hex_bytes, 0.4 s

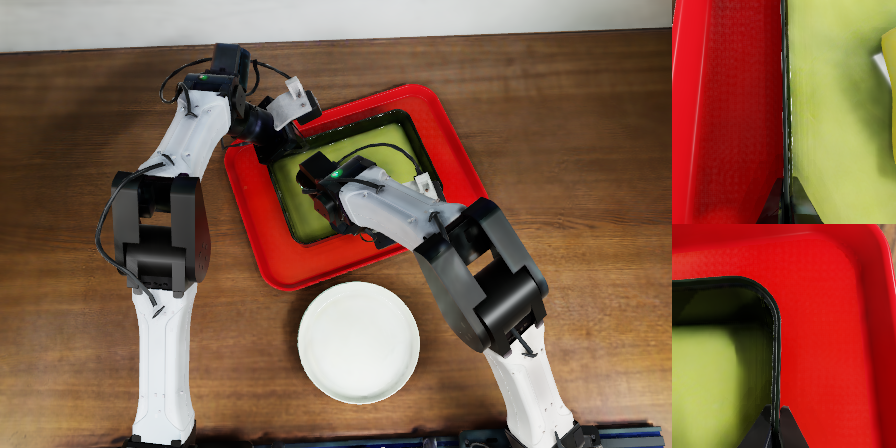R 117 858 362, 58 74 34, 33 17 -93, 3. L -65 853 484, 64 76 11, 34 -16 -93, 3. Camera 889, 0 93 37, 100 0 0

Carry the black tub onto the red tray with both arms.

7FF7F68067F97F67FDFFF8078038007F37EB7FEFFF
